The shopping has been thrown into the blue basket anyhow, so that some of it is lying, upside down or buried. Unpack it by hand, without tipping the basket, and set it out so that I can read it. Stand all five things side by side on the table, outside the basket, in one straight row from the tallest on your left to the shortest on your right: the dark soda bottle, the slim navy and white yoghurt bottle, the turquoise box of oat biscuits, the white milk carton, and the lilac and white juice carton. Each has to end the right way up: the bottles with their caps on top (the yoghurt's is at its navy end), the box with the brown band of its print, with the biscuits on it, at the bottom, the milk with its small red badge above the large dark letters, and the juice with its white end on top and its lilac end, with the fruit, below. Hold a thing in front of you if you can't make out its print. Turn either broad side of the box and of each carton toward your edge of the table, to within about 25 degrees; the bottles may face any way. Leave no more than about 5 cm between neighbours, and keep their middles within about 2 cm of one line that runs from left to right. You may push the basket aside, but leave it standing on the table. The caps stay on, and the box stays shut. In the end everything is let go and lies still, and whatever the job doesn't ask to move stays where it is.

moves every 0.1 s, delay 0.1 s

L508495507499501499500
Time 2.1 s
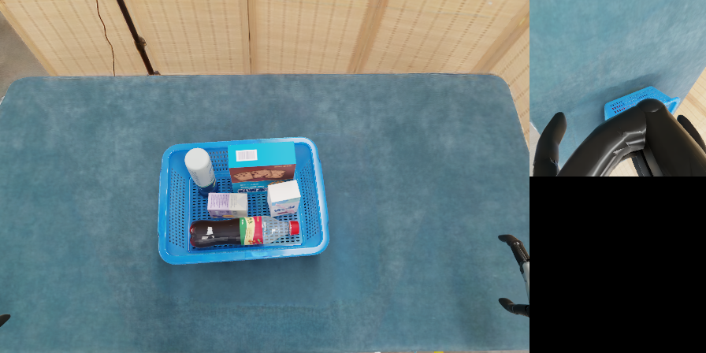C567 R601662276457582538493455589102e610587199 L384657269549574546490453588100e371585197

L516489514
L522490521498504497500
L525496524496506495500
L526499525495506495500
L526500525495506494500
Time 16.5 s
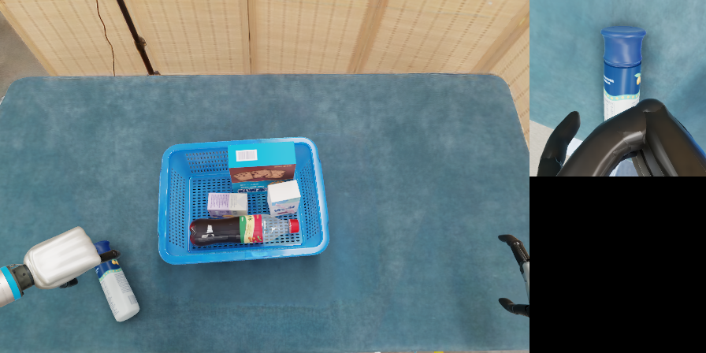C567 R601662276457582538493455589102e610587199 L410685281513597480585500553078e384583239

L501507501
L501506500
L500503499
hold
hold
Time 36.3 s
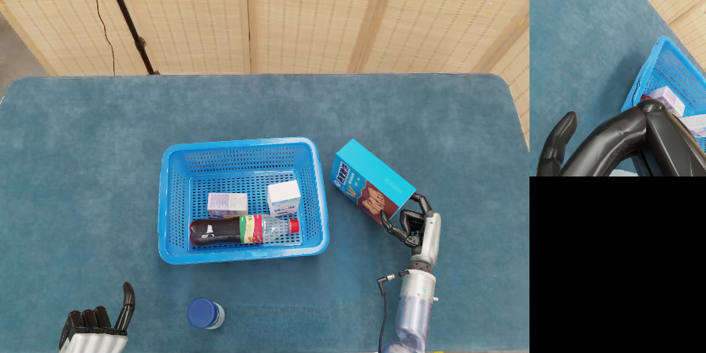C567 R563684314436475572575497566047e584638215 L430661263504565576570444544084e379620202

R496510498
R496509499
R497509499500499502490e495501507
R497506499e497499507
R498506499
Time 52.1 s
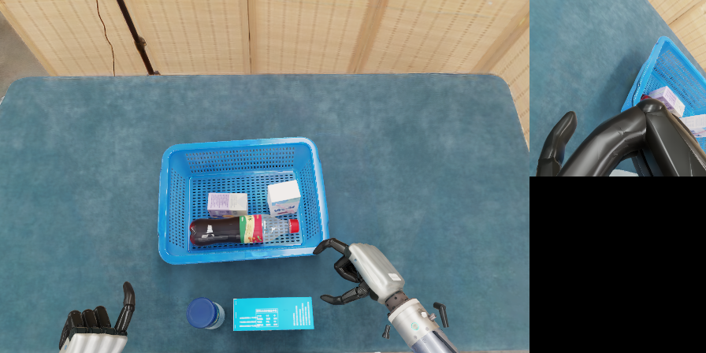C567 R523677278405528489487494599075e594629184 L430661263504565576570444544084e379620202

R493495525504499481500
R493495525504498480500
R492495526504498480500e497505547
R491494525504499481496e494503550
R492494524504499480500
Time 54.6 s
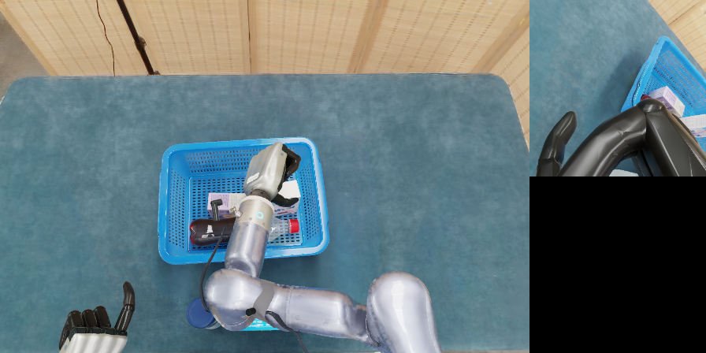C567 R508670322525597505480500598076e535616255 L430661263504565576570444544085e379620202

R498506499
R498506499e495493502
R499504500e496492503
hold
hold
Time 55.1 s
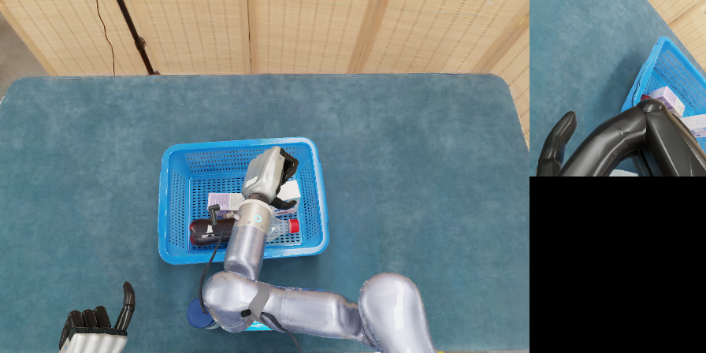C567 R507673321526597505480500598076e532615254 L430661263504565576570444544085e379620202

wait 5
R498508502500507500500
R496516503500515500500
R493521499499511500500
R493520497499504500500
R497518498
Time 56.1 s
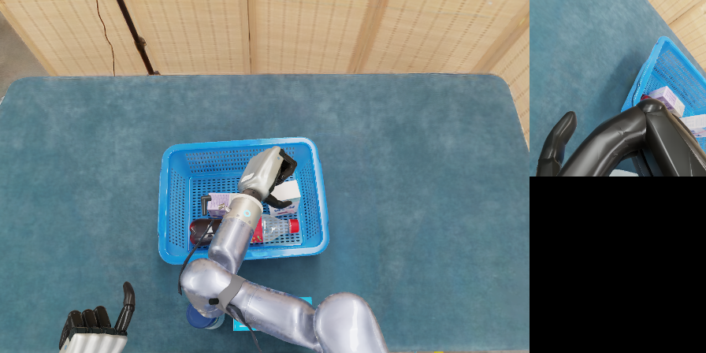C567 R506678323526596502494500600075e520617249 L430661263504565576570444544085e379620202

R498516498
R498513498499500500479e490500494
R499511498499500500479e488496495
R499506499500499499460
R500502500500499499460
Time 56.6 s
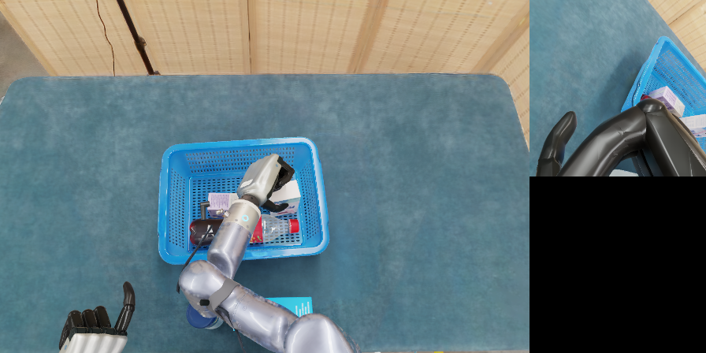C567 R505685322526597501495501600047e514618245 L430661263504565576570444544085e379620202

R500500500500500500468
R500500500500500500468
R500500500500500500468
R501491500
R501482500500501501490
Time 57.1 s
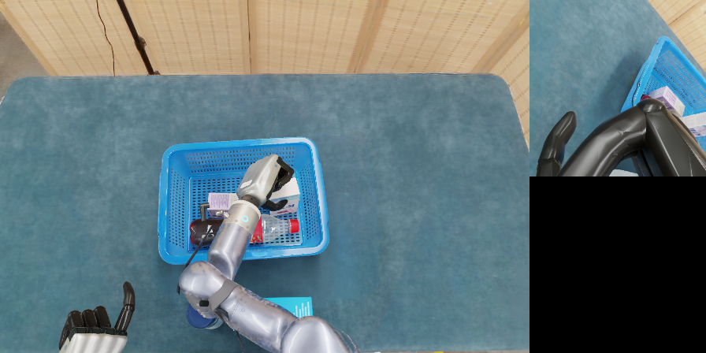C567 R505685322526597501494501600038e516617246 L430661263504565576570444544085e379620202

R510471504501502509490
R517464506502503517490
R526465507502504519490
R525471506502504519490
R515485503501502511490e532485508
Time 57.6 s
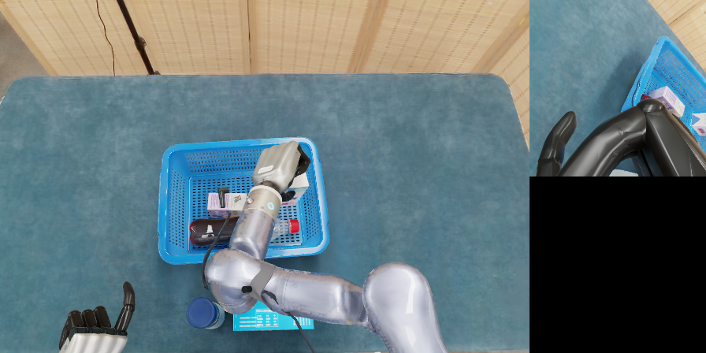C567 R510672323502600501496499600038e534607258 L430661263504565576570444544085e379620202

R508493503e509491503
hold
R499498501
R500498501
R500498501
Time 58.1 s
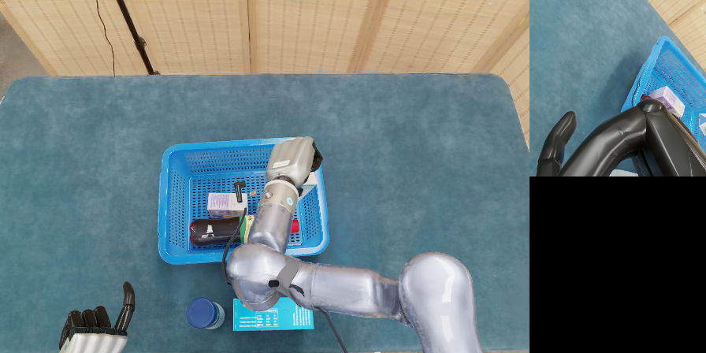C567 R512669323496600501498499600038e542603260 L430661263504565576570444544085e379620202

R501498501
R501498501
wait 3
R506493500500501507490
R513487499500501514490
R522482499500501518490
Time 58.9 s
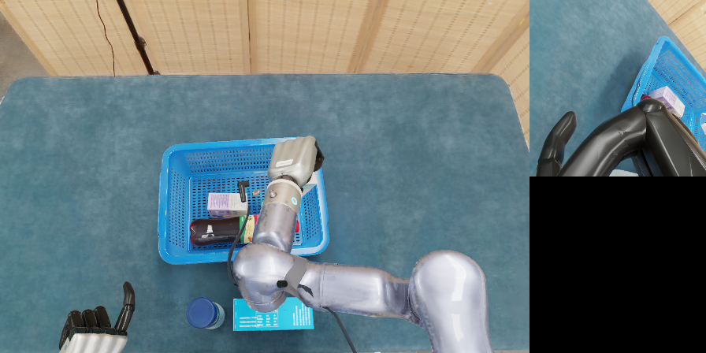C567 R513667323489599502498498600038e547602259 L430661263504565576570444544085e379620202

R523482496500501519490
R526483494500501520490
R528485492500501520490
R532488490500501520490
R533490489500501520490
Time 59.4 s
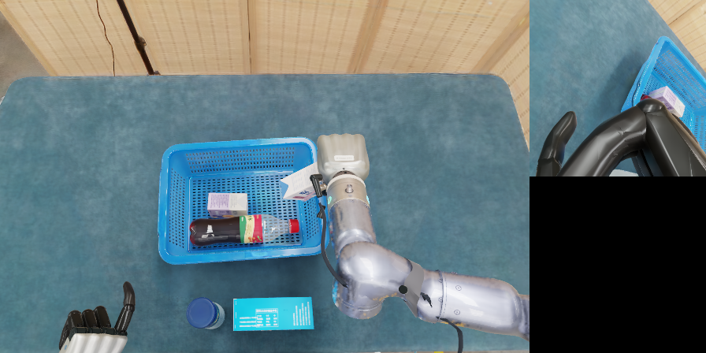C567 R525659320455590502500498600038e576598252 L430661263504565576570444544085e379620202

R534495487500502519490
R534498487501502518490
R533504485501502517490
R532507485501502516490
R529513484500502515490
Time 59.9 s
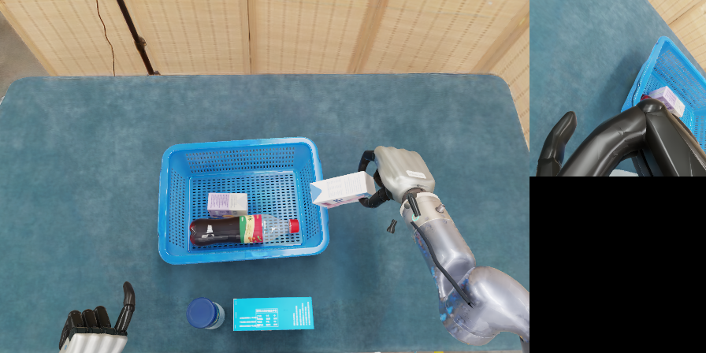C567 R542658314430571505504498600038e600600229 L430661263504565576570444544085e379620202

R527516484500503514490
R523521483500503514490
R518524483500502513490
R514527484501502513490
R511528485501502513490
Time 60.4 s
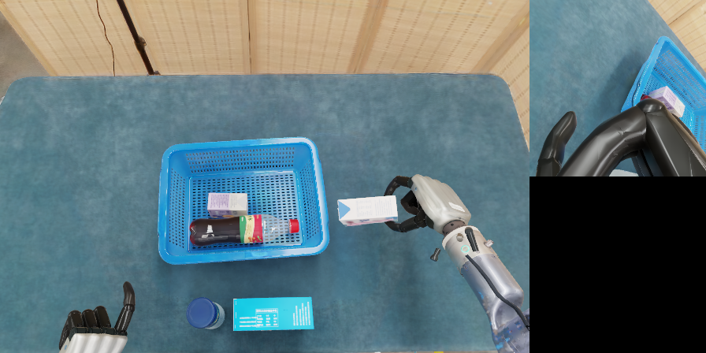C567 R556669306416554508509499600038e606610206 L430661263504565576570444544085e379620202

R508529484501502513490e489528470
R507528484501502513490
R505530484501502511490
R504529486501502511490
R499516492501501508490
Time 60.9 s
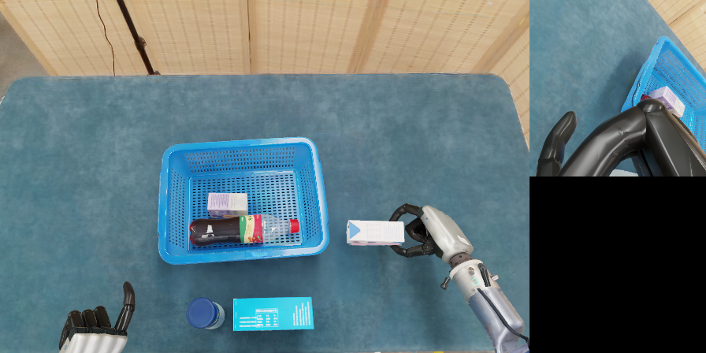C567 R561685298408537512513500599038e600624192 L430661263504565576570444544085e379620202

R498512495502501507490
R498513496502501507490
R500512496500501505490
R498508499501500503490
R497508500502500503490
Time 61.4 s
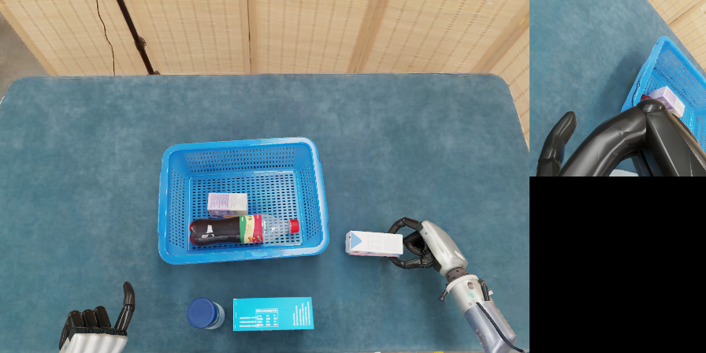C567 R563693294405529514515501599038e594631189 L430661263504565576570444544085e379620202

R497507500501501504490
R497504501501500503490
R497504501
R496504502
R496501502
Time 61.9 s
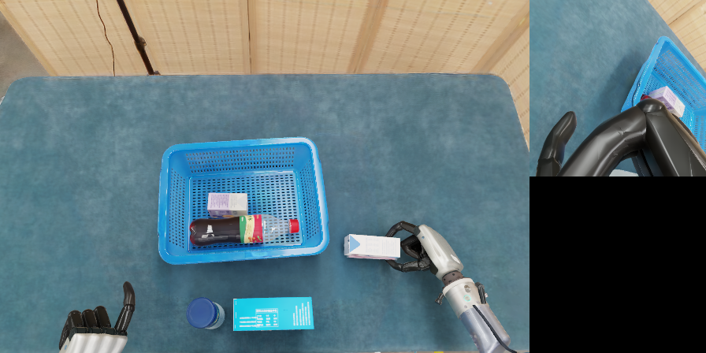C567 R563698294405528514515500599038e591634190 L430661263504565576570444544085e379620202

R496501502
R497502502
R497502502
R497500502
R497499501
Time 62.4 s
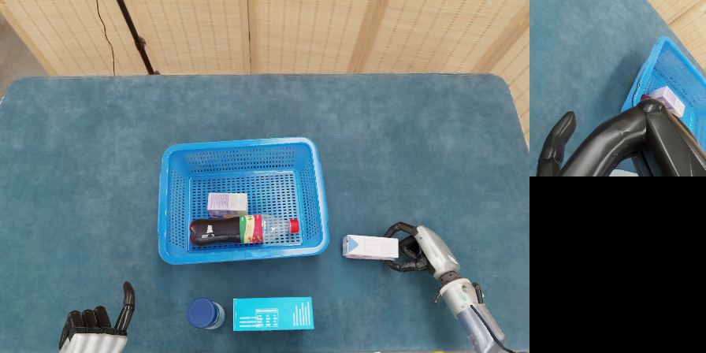C567 R563700294405527514515500599038e590636191 L430661263504565576570444544085e379620202

R497499501
R497499501
R498499501
R498499500
R498498500
R499499500
R499499500
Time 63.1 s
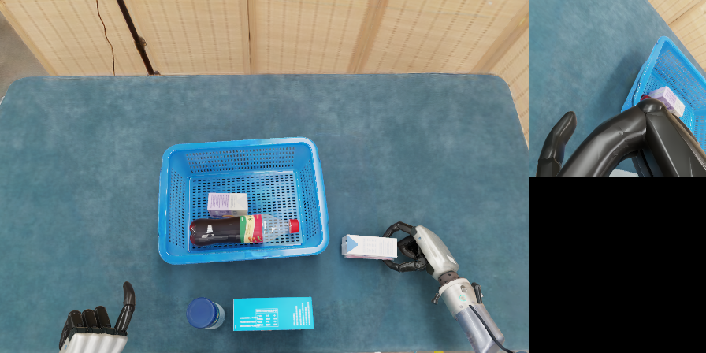C567 R562700294405527514515500599038e589636191 L430661263504565576570444544085e379620202

hold
R500499500500501500540
R500499500500501500540
R500499500500500500528
R502501500500500500506
R504491500
R506481499
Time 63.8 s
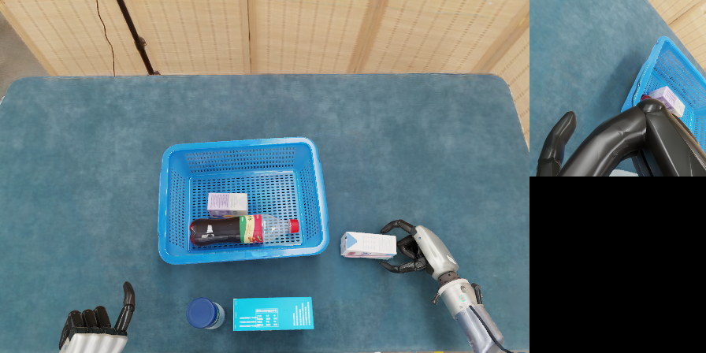C567 R562699294404526515515499599064e590635190 L430661263504565576570444544085e379620202

R502471501500500491500
R498467503499500483500
R489474505499499480500
R489488504498500479500
R484495504498500479506
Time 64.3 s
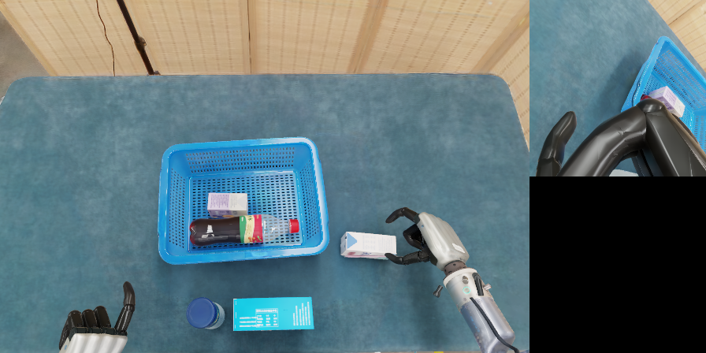C567 R560686296412546514514496599064e596628189 L430661263504565576570444544085e379620202

R482497504498499479506
R481498503497499480507
R480498502497499481506
R481497501497499481505
R481497500497499481500e487506546
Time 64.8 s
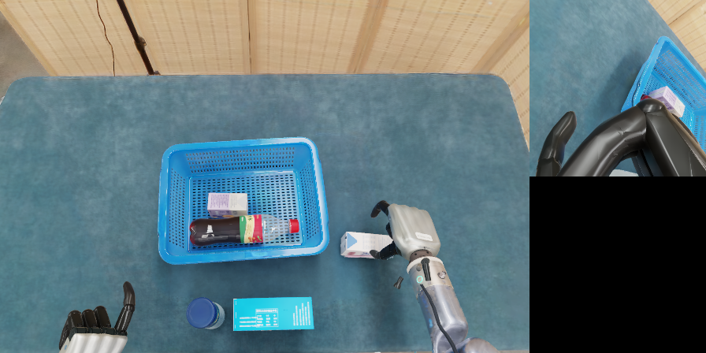C567 R551684298435576510511496599069e595629203 L430661263504565576570444544085e379620202

R482494499497499481500e482505549
R483493498496499480500
R485493499496500481500
R486494498496501482500
R491497498497501489500
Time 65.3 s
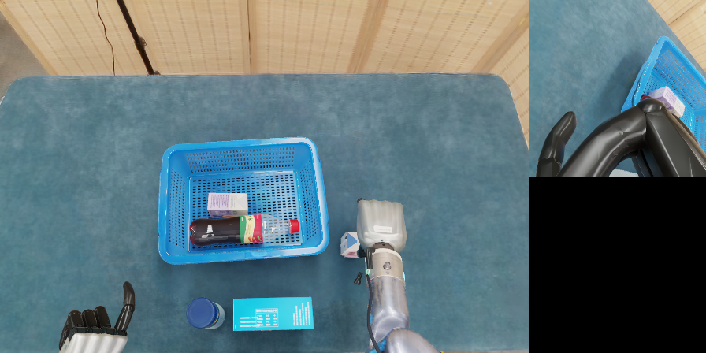C567 R544681298466594504509499600070e585632225 L430661263504565576570444544085e379620202

R496502499499500496500
R503506499499501497500
R503508499e499496507
R501506499500500498500e501494507
R504505499
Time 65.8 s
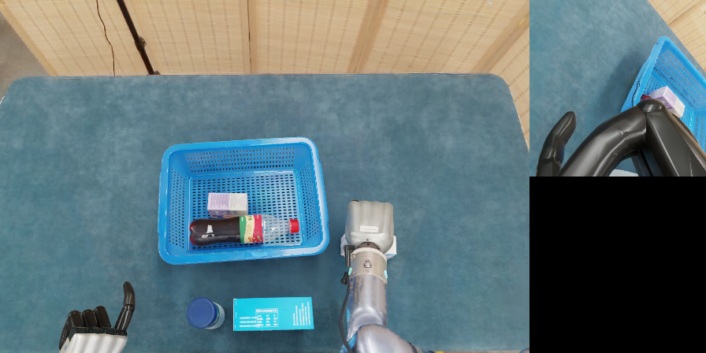C567 R543683297473596503510500599070e579633231 L430661263504565576570444544085e379620202

R504505500
R504505500
R503503500
hold
hold
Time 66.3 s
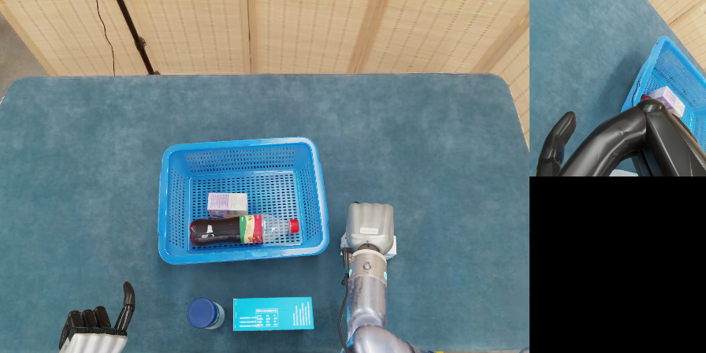C567 R544685297474597503510500600070e579633231 L430661263504565576570444544085e379620202

hold
R503508500
R505515500500498500500
R507518498
R509517499
R508515499
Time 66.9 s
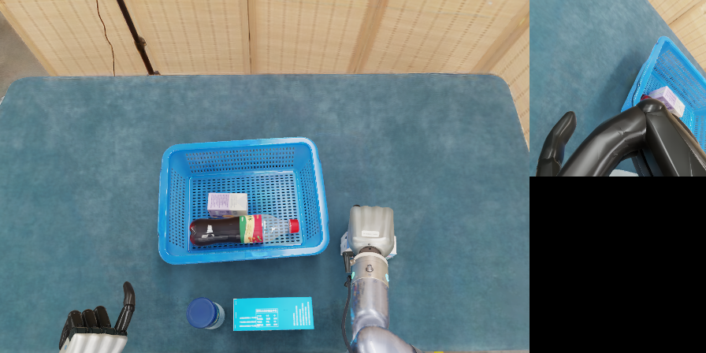C567 R546690297474597502508500600070e581633228 L430661263504565576570444544085e379620202

R506513499
R505511499500500499480e502497501
R504510499500500500480e502497502
R503505500500499499460
R501501500500500499460
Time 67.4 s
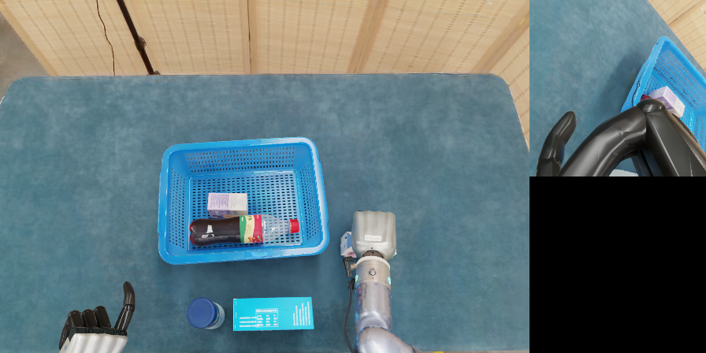C567 R548696297474597502509500600047e583633227 L430661263504565576570444544085e379620202

R500499500500500500468
R500499500500500500469
R500499500500500500469
R500495500
R500490501
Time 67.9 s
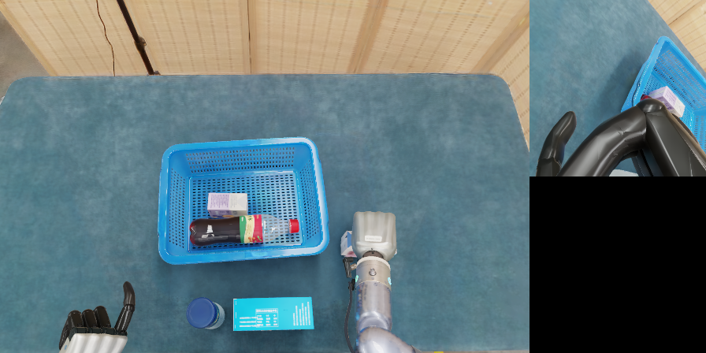C567 R548696296474597502508500600038e584632227 L430661263504565576570444544085e379620202

R500480498501499507490
R500473494501498514490
R503482495501499509490
R503494499
hold
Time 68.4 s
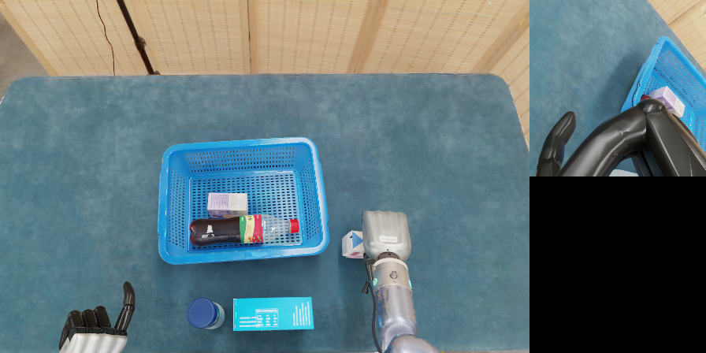C567 R549688294463593502507501600038e591627223 L430661263504565576570444544085e379620202

hold
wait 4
R499498498500500504490
R499496495500499508490
R500494491501498514490
R500492488501498518490
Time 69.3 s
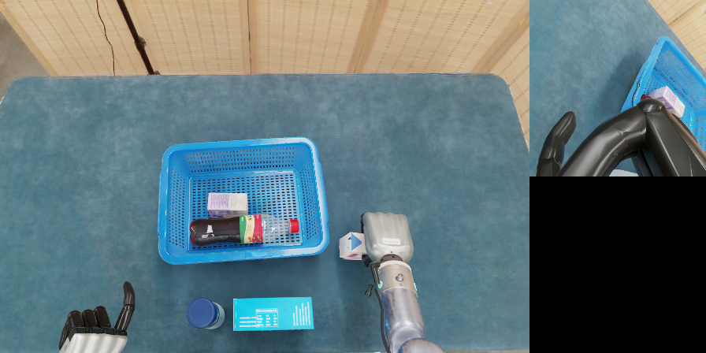C567 R547687293455589502505501600038e594626219 L430661263504565576570444544085e379620202

R501492485501498519490
R499492484501499519490
R498494483500499519490
R497494484501499519490
R497495484501499519490
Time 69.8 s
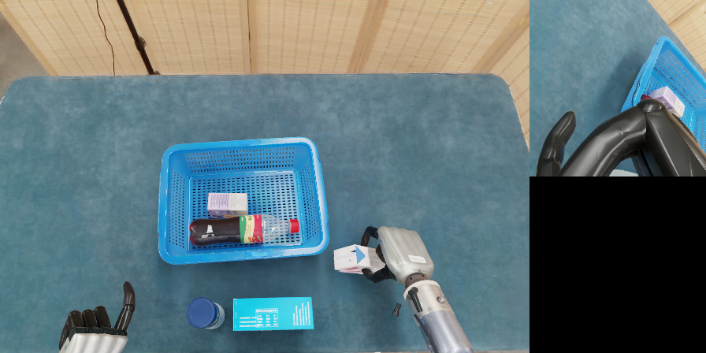C567 R546684285426567501503501600038e602619198 L430661263504565576570444544085e379620202

R496496483500499519490e496499459
R495497482500499520490e489505460
R494498482501499520490
R493499482501500520490
R492498482500500521490
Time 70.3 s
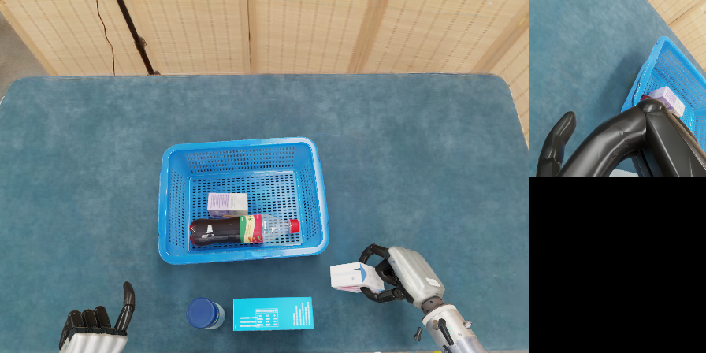C567 R543683276407538500501501600038e597621178 L430661263504565576570444544085e379620202

R492499483500499521490
R492499483501499521490
R492498484501500522490
R492496484501500522490
R493497485501500522490
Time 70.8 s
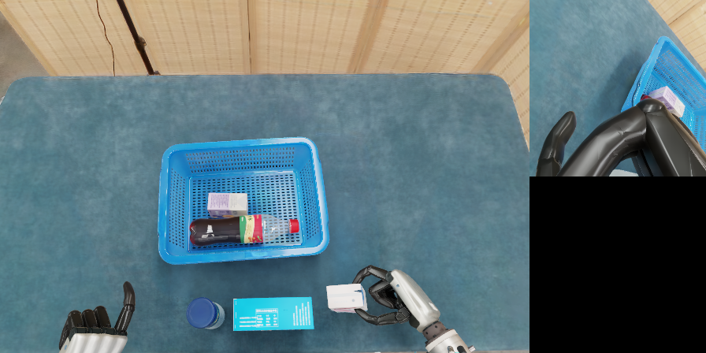C567 R539684266400503498498502600038e586630169 L430661263504565576570444544085e379620202

R493497486501500522490
R495503491502500516490
R496506496502500510490
R498505500501500507490
R499503501501500504490
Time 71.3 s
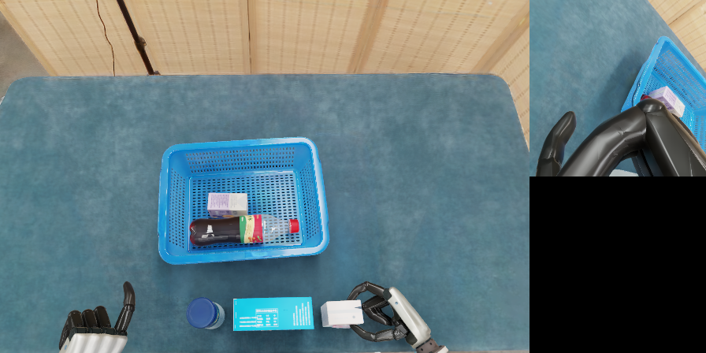C567 R537687260402478498498501600038e581637171 L430661263504565576570444544085e379620202

R500503503
R500503503
R500501503
R500501502
R500503503
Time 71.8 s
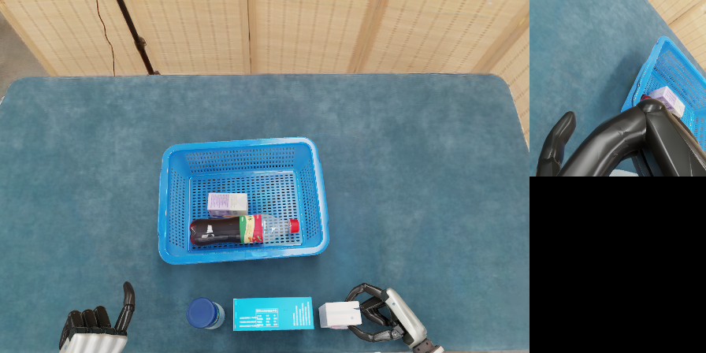C567 R537690260403476497497501600038e579639175 L430661263504565576570444544085e379620202

R500502503
R500498503e504500505
R500498502e504498503
R500498501
R500498502
